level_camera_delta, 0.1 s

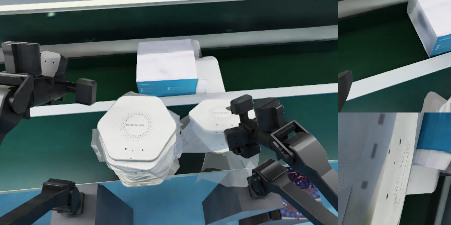R 200 618 328, -34 68 65, -27 -73 62, 85. L -266 485 379, 16 69 71, 97 1 -23, 86. Camera 764, 0 86 50, 100 0 0

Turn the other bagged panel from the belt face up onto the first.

R498512495502498498499 L507502490499504500500
